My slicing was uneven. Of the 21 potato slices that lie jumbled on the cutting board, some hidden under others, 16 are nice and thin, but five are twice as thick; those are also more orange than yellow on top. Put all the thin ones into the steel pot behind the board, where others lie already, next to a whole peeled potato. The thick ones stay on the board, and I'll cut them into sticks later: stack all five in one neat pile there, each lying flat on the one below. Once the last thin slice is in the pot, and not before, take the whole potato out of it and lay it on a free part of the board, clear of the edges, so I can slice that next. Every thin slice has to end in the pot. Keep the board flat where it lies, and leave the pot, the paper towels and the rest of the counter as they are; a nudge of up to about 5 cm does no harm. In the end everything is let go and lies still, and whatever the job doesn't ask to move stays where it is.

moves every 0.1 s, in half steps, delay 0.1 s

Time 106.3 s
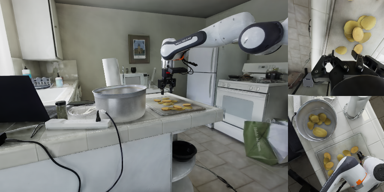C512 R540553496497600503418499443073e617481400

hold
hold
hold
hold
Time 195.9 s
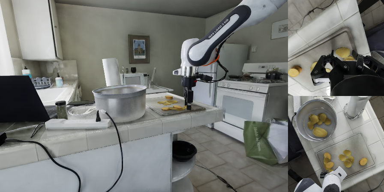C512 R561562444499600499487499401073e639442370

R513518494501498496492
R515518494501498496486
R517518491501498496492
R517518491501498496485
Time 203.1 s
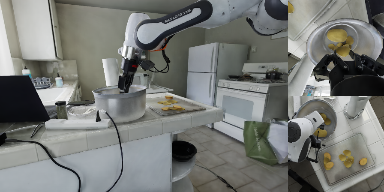C512 R476540423474596511476505403057e605466373

R456534506
R463526508
R465524507
R467520507
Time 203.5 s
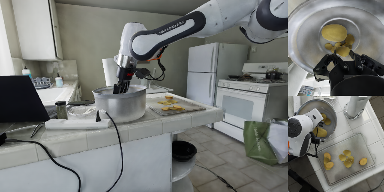C512 R471546423473596511476505403057e601472373

R469518509
R473514508
R475512510
R479510509
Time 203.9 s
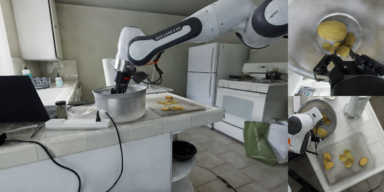C512 R469550422473596511476505403057e599475373

R481506509
R481506509
R481506509
R483502511
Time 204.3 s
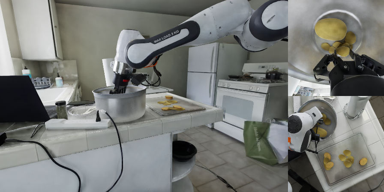C512 R467552422473596511476505403057e597478373

R487500510500500502514
R489496510500500502512
R491494509500500502512
R493494509
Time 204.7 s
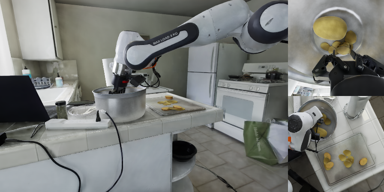C512 R466553422473596511476505403068e597479373

R493494509
R495496509
R497498507
R499500504
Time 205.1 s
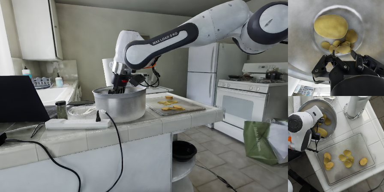C512 R465552423472595512475505403069e596480374

hold
hold
R504500499
R504500497
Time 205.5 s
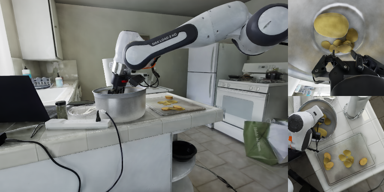C512 R465552423472595512475505403069e596480374

R504498497
hold
hold
hold
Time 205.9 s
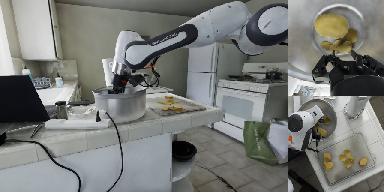C512 R465552423472595512475505403069e596480374

R520458511
R536416523
R558380536497500494500
R573358542495500491500
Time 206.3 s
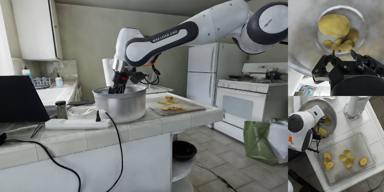C512 R467547426473595513476506403069e597478374

R586366548492500489509
R591384553491500491509
R585426552489500494508
R578458549487500494500
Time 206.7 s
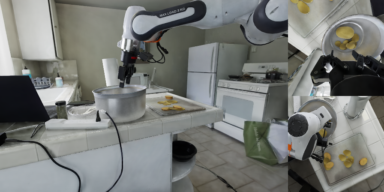C512 R480526436479597513475508403078e603471376

R573478544487500494500
R550492525489498496500
R550496525489498496500
R554496526489498496500
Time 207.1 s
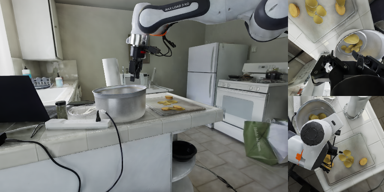C512 R491522445484598511475507403077e607469379

R564496535489500496500
R552494527490500498500
R557502530490500498500
R561510529490500498500
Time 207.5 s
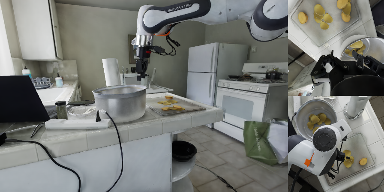C512 R501523453488599508476505403077e609468382

R568518534489500496500
R556516524491500497500
R556530522491500497500
R556542520491500495500
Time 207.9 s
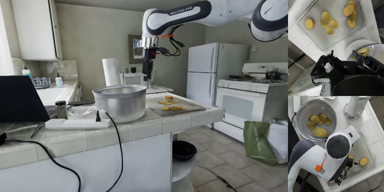C512 R508525459491599507476504403077e611468385

R562552523491500495500
R551542517491500497500
R545550516492500499500
R539560516494500499500
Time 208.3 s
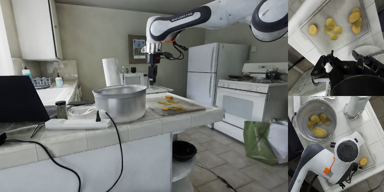C512 R517532465496600504476503403077e614468387

R537570519494500499500
R528562514494500501500
R524560515494502501500
R520554513
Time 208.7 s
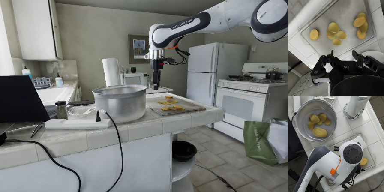C512 R522540468500600502477502403077e615469389

R516548512496502503500
R514542510496500503500
R511536506
R509530507
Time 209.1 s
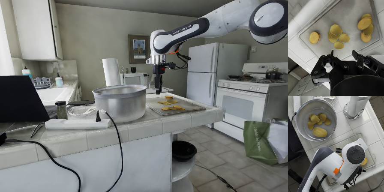C512 R525547470502600501477501403077e615470391

R507528505
R507526505497502505500
R505522503
R505522503
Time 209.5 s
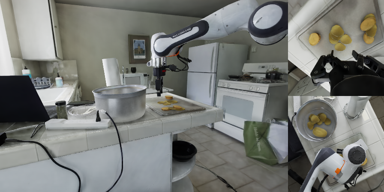C512 R527550471502600501477501403077e615471391

R505522505
R503518504
R502516502
R500512500
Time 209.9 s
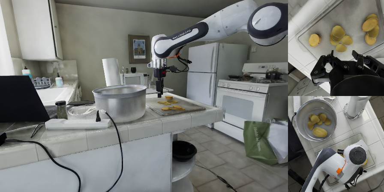C512 R528551472503600500476501403077e615472392

R500510498
R498508498
R498508498
R499508496
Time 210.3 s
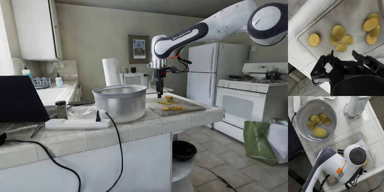C512 R527552473502600500476501403077e615472392

R503504495
R503498495
R503494495
R503490495
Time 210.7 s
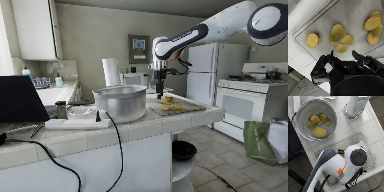C512 R527554473500600499476499403077e616471392

R501492496
R502496498
hold
hold
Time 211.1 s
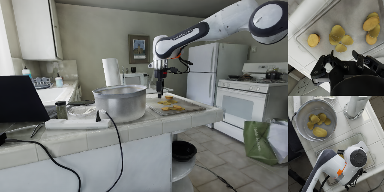C512 R527552472500600500476500403077e616470392

R500504500
hold
hold
hold
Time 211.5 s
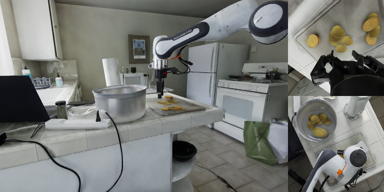C512 R528553472500600499476499403077e616470392

hold
R496516503
R495532505
R493540505
R491546507
R491542507
R491534507
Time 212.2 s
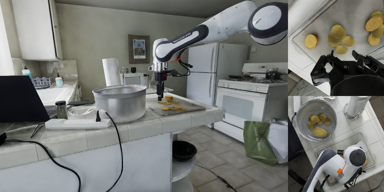C512 R528557472500600499476499403077e616471392

R491526507
R491522507
R493518505
R493518505
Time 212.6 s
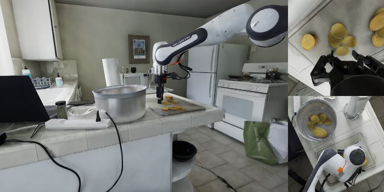C512 R527561472500600499476499403077e615473393

R495516505
R496516503
R496512503502500500493
R496510501502500500493
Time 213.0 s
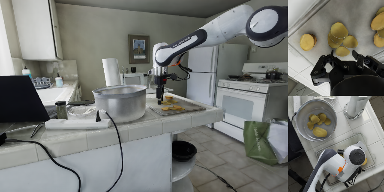C512 R527562472500600499476499403077e615473393

R498510500502500500486
R500514500502500498493
R502514498502500498486
R504514497502500498492
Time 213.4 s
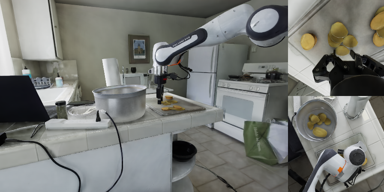C512 R527561473499600499476499403063e615473393

R504514497502500498485
R506516497502500498491
R506516497502500498491
R506516497502500498491
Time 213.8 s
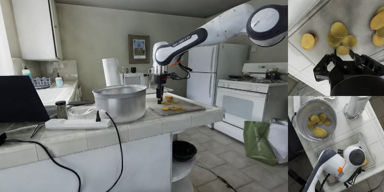C512 R527561472499600499476499403057e615473393

R506516497
R506518497
R506518497
R506518497
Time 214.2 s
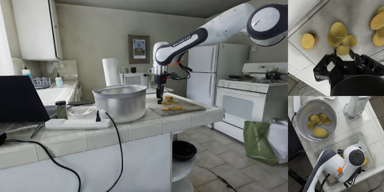C512 R527561472499600500476500403057e615472392

R506518497
R502508500
R500500500
R498482502
R498464502
R498454502
R498448502
R498454502
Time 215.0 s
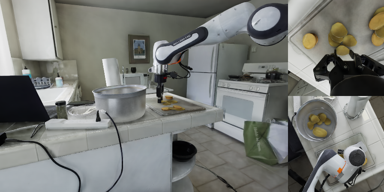C512 R527557473499600500476500403057e616471392

R496462501
R496474501
R496482499
R496486499
